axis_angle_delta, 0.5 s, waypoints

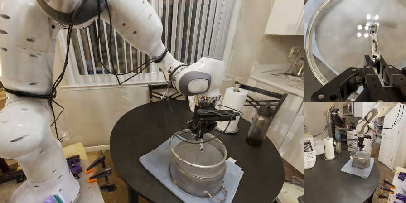R 561 -164 203, 0 -1 -100, -87 49 -1, 15. Camera 91 -482 628, 51 75 -43, 83 -56 1

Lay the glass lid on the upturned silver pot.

position: -0.3 -1.8 -2.4; rotation: 0.15 0.20 0.97 1.1; gripper: 0.0
